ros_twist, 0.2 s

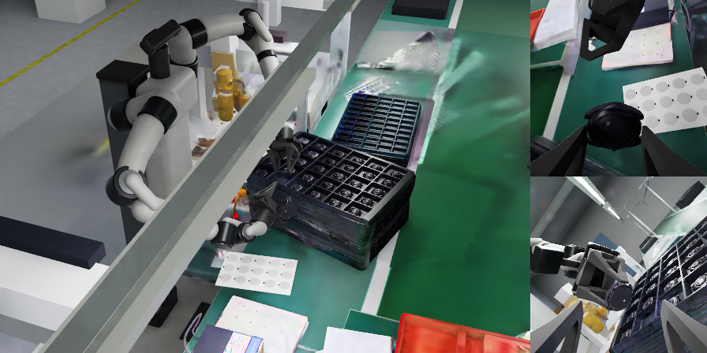R 394 -94 294, 15 96 25, 64 10 -76, 59. L 362 19 291, 24 -82 -52, -94 -7 -33, 40. Camera 836 -1455 1327, -28 78 -56, 94 34 0

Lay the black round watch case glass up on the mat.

right_twist: {linear: {x: -0.006, y: 0.040, z: -0.001}, angular: {x: 0.16, y: 0.10, z: -0.07}}
right_gripper: {position: 0.060}
left_twist: {linear: {x: 0.012, y: -0.029, z: -0.003}, angular: {x: -0.41, y: -0.07, z: 0.07}}
left_gripper: {position: 0.035}
